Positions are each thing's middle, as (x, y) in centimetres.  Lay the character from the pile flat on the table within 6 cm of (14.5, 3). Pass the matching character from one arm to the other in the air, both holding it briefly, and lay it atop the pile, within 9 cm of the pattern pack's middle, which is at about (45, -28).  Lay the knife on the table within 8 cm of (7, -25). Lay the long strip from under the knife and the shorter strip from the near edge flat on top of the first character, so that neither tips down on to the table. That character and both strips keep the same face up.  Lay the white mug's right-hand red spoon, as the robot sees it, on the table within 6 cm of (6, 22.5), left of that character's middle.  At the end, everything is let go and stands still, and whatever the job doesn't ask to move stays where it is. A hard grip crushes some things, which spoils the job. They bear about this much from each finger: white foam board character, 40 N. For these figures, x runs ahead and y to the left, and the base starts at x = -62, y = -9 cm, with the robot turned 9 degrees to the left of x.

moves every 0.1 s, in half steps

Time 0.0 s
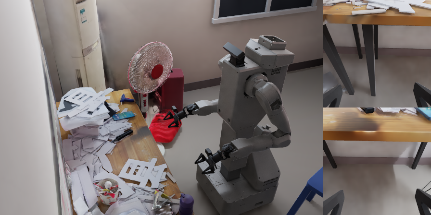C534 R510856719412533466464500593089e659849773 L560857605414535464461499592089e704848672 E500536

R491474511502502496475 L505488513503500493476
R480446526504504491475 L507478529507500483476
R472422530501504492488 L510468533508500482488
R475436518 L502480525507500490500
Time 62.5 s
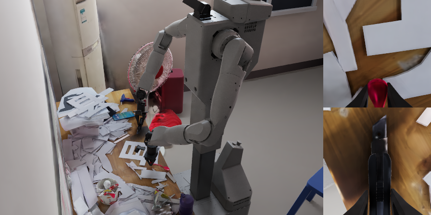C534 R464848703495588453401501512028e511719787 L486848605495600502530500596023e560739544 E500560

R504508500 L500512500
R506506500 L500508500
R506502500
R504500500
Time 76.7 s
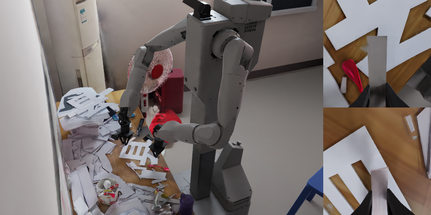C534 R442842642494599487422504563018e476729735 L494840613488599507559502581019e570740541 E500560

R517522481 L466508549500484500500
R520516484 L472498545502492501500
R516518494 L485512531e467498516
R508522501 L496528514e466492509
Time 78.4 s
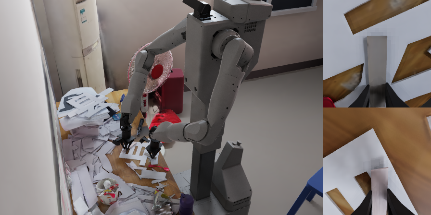C534 R444850639493599488422502562018e478733729 L488851623488599506555502584019e559743551 E500560

R506504502
hold
hold
hold
hold
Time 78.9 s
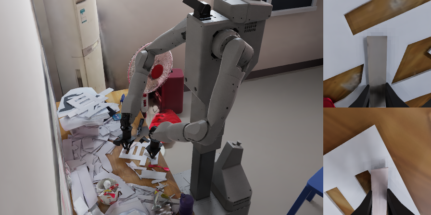C534 R445850640494599488421503562018e478733729 L488851623488599506555502584019e559743551 E500560

R500498500500498500517 L500498500500500500519
R500498500500498500517 L501498498500500500519
R500496500500500500511 L501498498500500500512
R498496499
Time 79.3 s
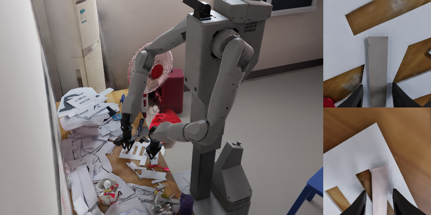C534 R445851640494599488421503561033e478733730 L488851623488599506554501584036e560743550 E500560

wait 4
R502460505 L507456494501500503500
R505422513 L514414487
R511408531488500508500 L536408461508500512500
R505414550480502517500 L551424437513500521500
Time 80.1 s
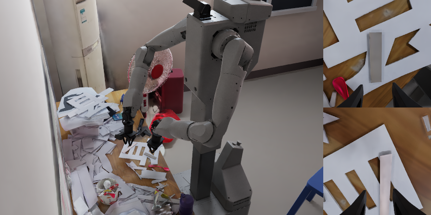C534 R447837640491598482421504561033e478729739 L490837622481598511555501584036e566739542 E500560

R520424571479502519500 L568432420514500523500e605434397
R536430585480502517500e541454635 L583428416515500521500e624426398
R531454559487500510500e533470592 L562444441510500517500e591444428
R519480536494500504500e521484548 L543464464507500509500e560464456
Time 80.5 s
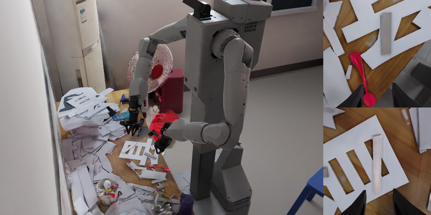C534 R452828652482595472421503561033e482722758 L499827610471594517555502584036e579730529 E500560

R503494512 L523484482
R497494497 L504498500
R497494497 L500498504
R499496497 L501498503
